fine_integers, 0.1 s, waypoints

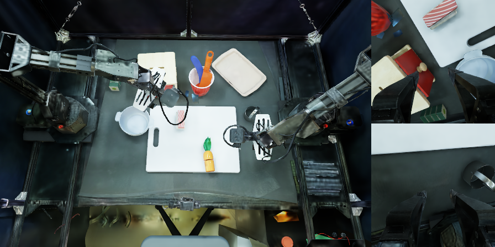R -86 -253 79, 24 -4 -97, 97 -1 24, 35. L 46 114 139, 11 -22 -97, -87 46 -21, 46. Camera -316 14 894, 33 0 -94, 1 -100 1
-8606,-25274,7896,20920,20621,2129,3514,4625,11352,13911,15804,-26681,3917,4624

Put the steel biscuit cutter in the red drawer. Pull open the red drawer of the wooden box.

-7146,-24501,8950,17687,22367,1992,3362,4954,10166,13419,12660,-30052,1205,4566
